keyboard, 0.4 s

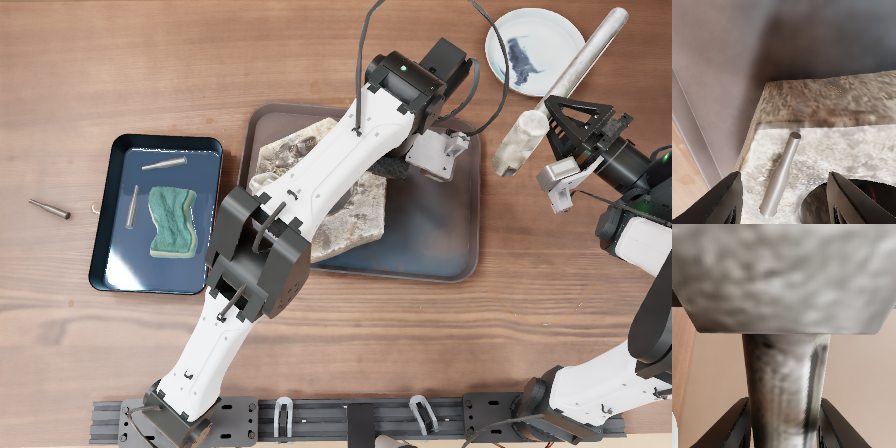R 298 695 382, -72 -1 69, 1 -100 -1, 31. L 74 789 354, -6 99 15, -25 13 -96, 42. Camera 913, 0 95 30, 100 -1 0

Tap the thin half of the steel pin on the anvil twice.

R> x31 L> e3
